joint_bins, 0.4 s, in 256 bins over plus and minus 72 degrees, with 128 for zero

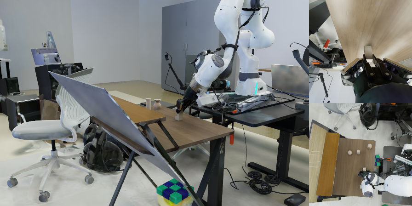R joints 34 37 -20 -122 -49 143 140, 534 23 53, 12 -61 -78, 98 19 0, 30. Camera 1327 1075 391, -50 -83 -22, -86 52 0

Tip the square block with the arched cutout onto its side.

127 127 129 128 130 128 126 201
